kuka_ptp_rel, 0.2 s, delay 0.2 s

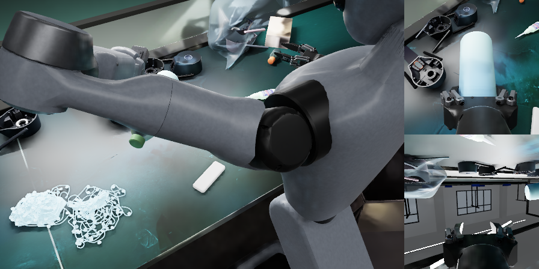R joints -105 38 46 122 -129 -15 9, 446 -259 235, 89 46 5, -46 89 1, 66. L joints 102 36 -49 -111 -96 23 10, 490 197 155, 36 -40 -85, -75 -66 -1, 81. Camera -267 507 849, 59 -38 -71, -54 -84 0

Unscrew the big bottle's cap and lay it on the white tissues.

R: PTP_REL {A1 2.20, A2 0.20, A3 -3.90, A4 0.77, A5 -2.06, A6 -0.66, A7 -1.32}
R: GRIP(66.1)
L: PTP_REL {A1 -0.62, A2 0.03, A3 -0.02, A4 -0.64, A5 0.37, A6 -0.26, A7 -0.46}
L: GRIP(40.0)
